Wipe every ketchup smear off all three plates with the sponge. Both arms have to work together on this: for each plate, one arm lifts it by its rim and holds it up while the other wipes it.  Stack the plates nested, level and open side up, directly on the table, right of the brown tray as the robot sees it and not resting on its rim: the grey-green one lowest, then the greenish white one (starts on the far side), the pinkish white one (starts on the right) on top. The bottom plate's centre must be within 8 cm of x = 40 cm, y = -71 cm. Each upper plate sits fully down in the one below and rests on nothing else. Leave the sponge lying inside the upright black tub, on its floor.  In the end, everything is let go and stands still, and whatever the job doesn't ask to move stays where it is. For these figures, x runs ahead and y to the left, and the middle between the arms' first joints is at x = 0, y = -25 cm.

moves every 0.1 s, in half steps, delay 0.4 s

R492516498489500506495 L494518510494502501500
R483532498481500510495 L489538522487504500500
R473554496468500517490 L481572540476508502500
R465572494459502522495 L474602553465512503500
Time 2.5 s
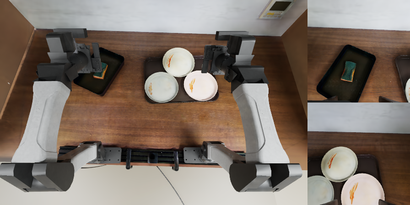C569 R560642345501564576600500499073 L436640347500564576600500500075

R458578493457502525489 L469622560458516502500
R454574495458502527500 L469626564456518503500
R452570494457502530489 L468628563455520501500
R451568493456502528500 L469628560455522501500
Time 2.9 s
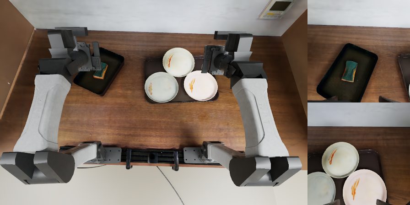C569 R558648344498574568600504498056 L433648352500571570600501499075

R450568491456502528488 L469618556460520501500
R450568491456502528500 L471608552464518501500
R450570491456502528489 L477586537473514501500
R449570489456502528500 L483568527479512500500
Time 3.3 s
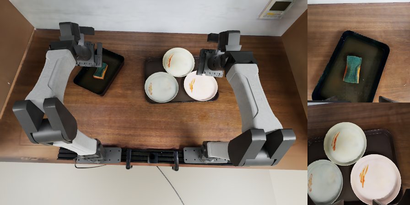C569 R553659344489587549599516495043 L428668364504586551600501491075

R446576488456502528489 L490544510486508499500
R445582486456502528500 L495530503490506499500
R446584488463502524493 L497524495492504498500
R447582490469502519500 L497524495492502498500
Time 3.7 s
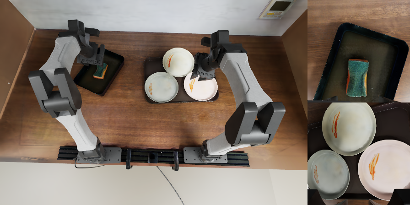C569 R547670343478593529596526490028 L424681372505593536599500484075

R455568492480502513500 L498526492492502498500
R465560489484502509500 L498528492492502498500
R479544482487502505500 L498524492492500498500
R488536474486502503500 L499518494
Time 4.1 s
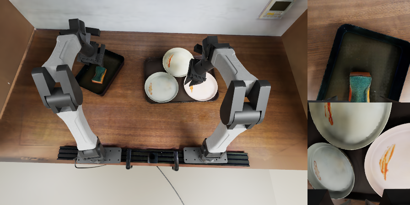C569 R540683343467594512593534485023 L423682373505593536598501482075

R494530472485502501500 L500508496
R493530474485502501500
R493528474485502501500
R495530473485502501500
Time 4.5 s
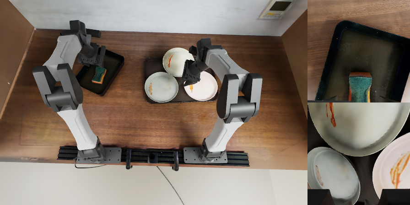C569 R536687345464593512592537485023 L423685372506595532598499482075

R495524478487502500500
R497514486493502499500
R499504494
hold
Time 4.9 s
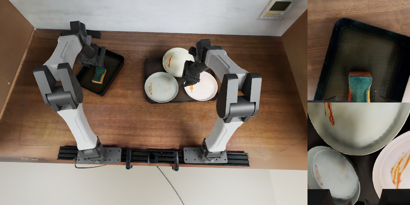C569 R536689344464593509591537483023 L423685372507595532598499482075

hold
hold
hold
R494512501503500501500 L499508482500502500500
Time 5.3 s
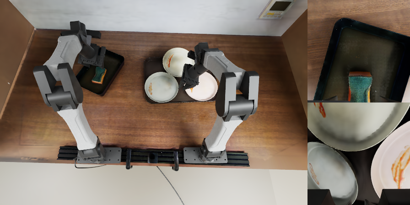C569 R535691342464593506591536481023 L423685372507595532598499482075

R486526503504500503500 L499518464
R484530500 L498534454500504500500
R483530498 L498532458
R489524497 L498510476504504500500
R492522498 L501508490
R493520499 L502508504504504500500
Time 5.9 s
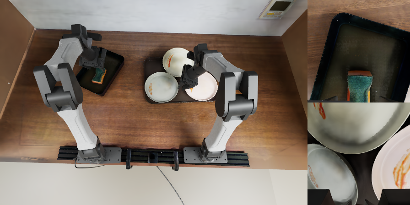C569 R534693343464593509591537482023 L423691368507595530598498482075

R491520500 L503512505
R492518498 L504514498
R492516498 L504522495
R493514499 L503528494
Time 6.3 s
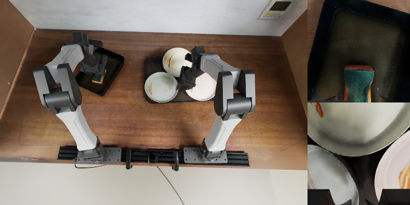C569 R533696343463593509591538482023 L423695367507595532598499481075

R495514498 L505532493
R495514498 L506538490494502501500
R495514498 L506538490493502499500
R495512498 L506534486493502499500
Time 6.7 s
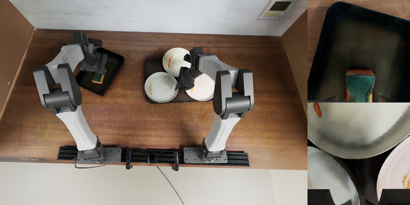C569 R531698343463593508591538482023 L422694369507594535598500481075

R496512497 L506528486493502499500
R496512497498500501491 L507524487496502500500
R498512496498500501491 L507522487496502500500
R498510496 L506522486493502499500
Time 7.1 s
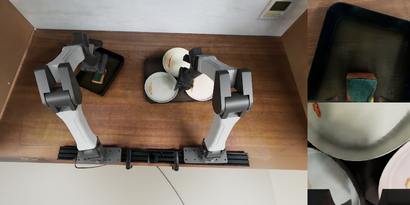C569 R531699343463593508591538482023 L422697370507594534598500481075

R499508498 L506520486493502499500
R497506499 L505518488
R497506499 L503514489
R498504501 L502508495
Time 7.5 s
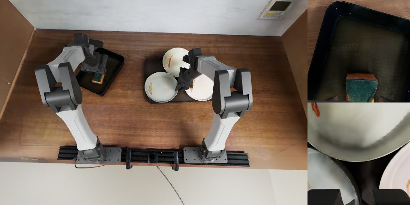C569 R531700343463593508591538482016 L422697369507594535598500481075

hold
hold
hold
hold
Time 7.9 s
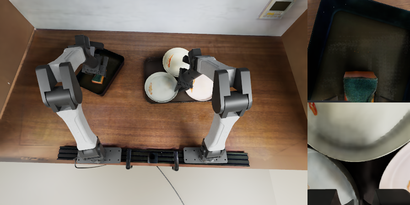C569 R530701342463593508591538482014 L423700368507594532598499481075

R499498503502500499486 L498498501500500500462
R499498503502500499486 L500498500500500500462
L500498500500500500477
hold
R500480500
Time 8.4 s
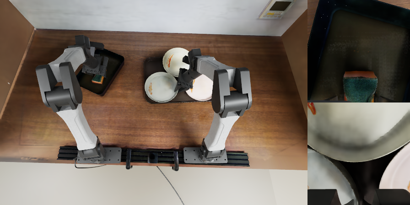C569 R530701342463592507591538481003 L423700368507594532598499481059

R500462500 L498498501
R503430496502502499497 L499478498500500500507
R504402500505504502497 L500456496
R512396489511518503497 L499420498
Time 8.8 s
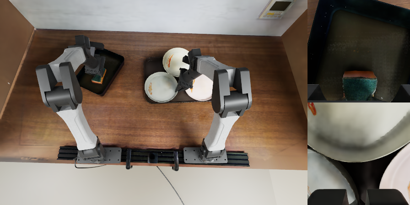C569 R530701343463592508591538481003 L423700368507594532598499481040

R521404484517530507497 L497384504510500501500
R529426462514540509497 L508350507517500502500
R537454446505548509497 L520324512524500503500
R532472453500544509497 L553342501526500502500
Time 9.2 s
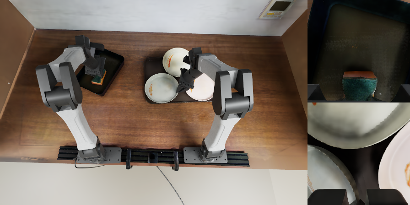C569 R530693339463593505590537478003 L423699363509596525598496481040

R523474463500536509497 L586374488523500501500
R516478483504524507497 L612414467515498499500
R510480493504516507497 L618444450508494498500
R504484500505508504497 L614462438504490498500
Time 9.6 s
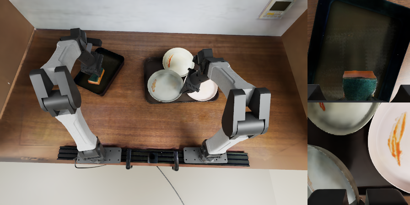C569 R534685331463591516584540463003 L426681360509596525598496479040

R504484500505506504497 L612466438504486498500
R504484500505504504497 L611462440505486497500
R504484500505504504497 L611458440507484496500
R504486500504504503497 L610460443507484496500
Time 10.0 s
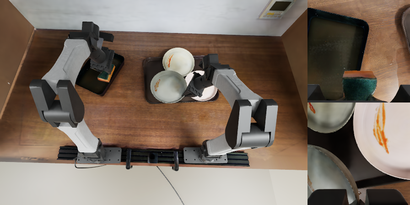C569 R536684329463591519580541456003 L447673353512595527596495474040

R502492499 L609462441507484496500
L610464443507484496500
L609464441507484496500
L609460446508484494500
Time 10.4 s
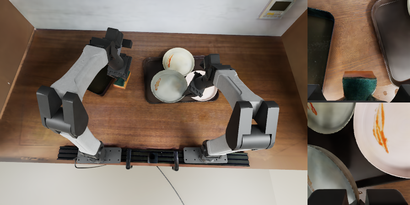C569 R536682329462590521578543455003 L467670343513596526596494473040

L613454453511484492500
L607452467513484491500
L599458476511484492500
L574470485508482494500
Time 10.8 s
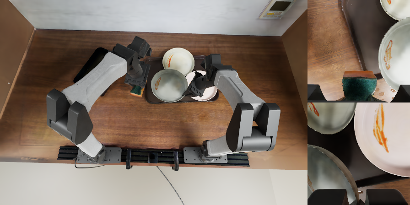C569 R536682329462590521578544455003 L486669331513596523596494473040

L556478490506484494500
L535478502508486494500
L521476509509488495500
L512478514509490495500
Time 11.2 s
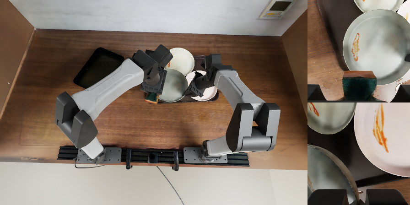C569 R536682329462590521578544455003 L503665324515596525596492474040

L509478513509494495500
L511480512509494495500
L511480512507494496500
L510482510507496496500
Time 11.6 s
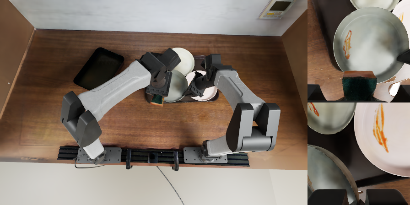C569 R536682329462590521578544455003 L505665322514596525597492477040

L506488506
hold
hold
hold
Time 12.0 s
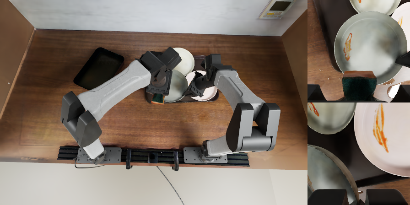C569 R536682329462590521578544455003 L507663324515595528597491479040

L507504517497492499500
L514510535496482500500
L523522560491468500500
L525536575488460502500
